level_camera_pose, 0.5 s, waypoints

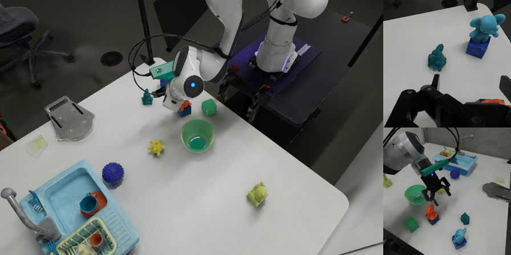R -108 824 755, -35 70 62, 88 1 48, 88. Camera 989, 0 83 56, 100 0 0
R473706439465570562588501548088

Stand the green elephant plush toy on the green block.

R450721447482588544593500536088
